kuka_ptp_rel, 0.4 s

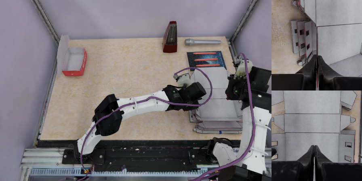R joints -20 51 60 -54 -14 -14, 237 -357 232, 71 0 -71, 0 -100 0, 0. L joints -70 125 110 -35 -17 -72, 215 -231 144, 47 -48 -74, 0 -84 55, 2. Camera -165 19 969, 49 3 -87, 0 -100 -4

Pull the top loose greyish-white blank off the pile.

R: PTP_REL {A1 1.01, A2 0.78, A3 -2.54, A4 1.69, A5 -6.84, A6 -6.63}
L: PTP_REL {A1 4.66, A2 -10.74, A3 -16.20, A4 5.85, A5 2.92, A6 3.59}
L: GRIP(0.0)
